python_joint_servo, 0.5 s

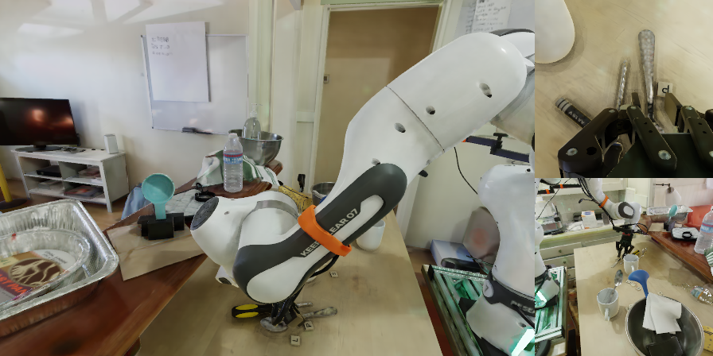R joints 54 40 -36 -106 12 106 -25, 463 142 25, -45 -33 -83, -59 81 0, 36. Camera 411 593 516, 27 -90 -34, -96 -29 3
arm.servo_j([0.934, 0.703, -0.630, -1.843, 0.215, 1.852, -0.443])
arm.gripper.move(0.036)

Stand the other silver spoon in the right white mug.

arm.servo_j([0.938, 0.692, -0.630, -1.867, 0.217, 1.883, -0.445])
